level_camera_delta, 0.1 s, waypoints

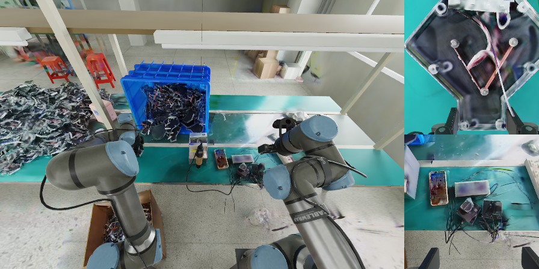R 315 561 445, 0 89 45, 100 -1 1, 88. L -417 882 690, 0 100 1, 21 -1 98, 55. Camera 967, 1 71 70, 100 -1 0

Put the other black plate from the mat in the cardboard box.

L446493444500522501459
